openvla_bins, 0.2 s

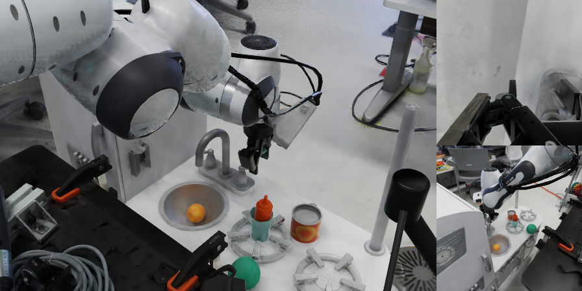R 98 41 1178, 6 70 71, -52 63 -57, 52. Camera 809, 0 -80 -60

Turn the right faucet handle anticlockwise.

128 128 128 128 127 128 151
